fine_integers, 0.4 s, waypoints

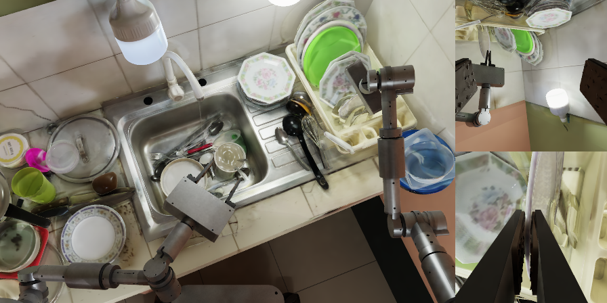R 693 -400 189, 41 -26 -88, -84 -49 -24, 3. L 393 26 279, 81 -48 -32, 54 84 11, 77. Camera 68 33 1258, 37 -2 -93, 0 -100 2
69263,-40045,18875,25901,-15773,7801,325,39310,2627,27872,6069,18073,-2887,7741

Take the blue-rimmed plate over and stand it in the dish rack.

68816,-40133,17415,25970,-15735,7784,0,39304,2608,27881,6066,18073,-2892,7800
